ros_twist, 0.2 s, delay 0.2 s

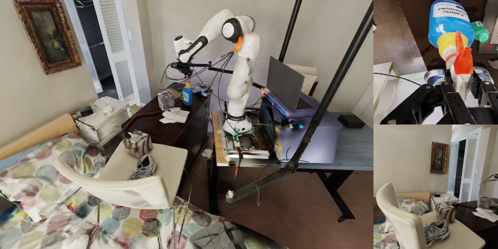R 344 -396 276, -19 -25 -95, 80 -60 0, 24. Camera 285 1052 902, 4 -79 -62, -100 -5 0

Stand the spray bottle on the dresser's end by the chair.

twist: {linear: {x: 0.001, y: 0.003, z: 0.001}, angular: {x: 0.00, y: 0.00, z: 0.00}}
gripper: {position: 0.000}
